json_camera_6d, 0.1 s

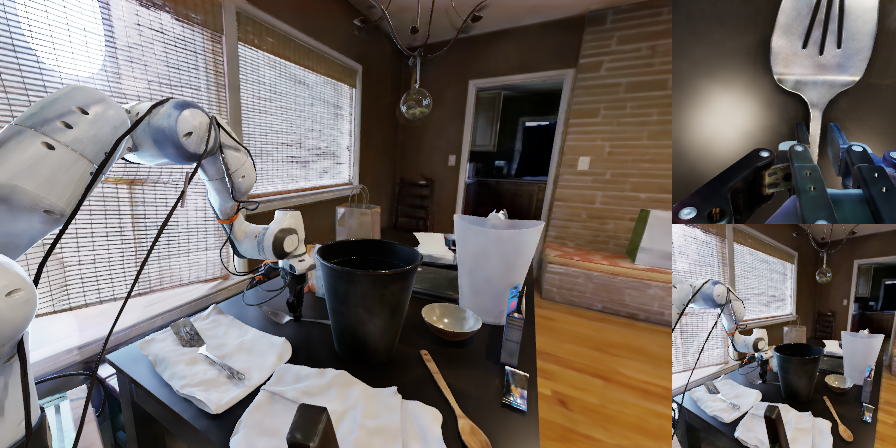R -123 295 963, 5 98 21, 12 -21 97, 20. Camera 510, 1 -98 -21
{"arm": {"position": [-0.123, 0.295, 0.963], "rotation": [-0.991, 0.028, 0.132, 0.123, -0.212, 0.969], "gripper": 0.020}}

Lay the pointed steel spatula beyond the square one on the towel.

{"arm": {"position": [-0.125, 0.279, 0.954], "rotation": [-0.991, 0.028, 0.129, 0.121, -0.209, 0.970], "gripper": 0.000}}
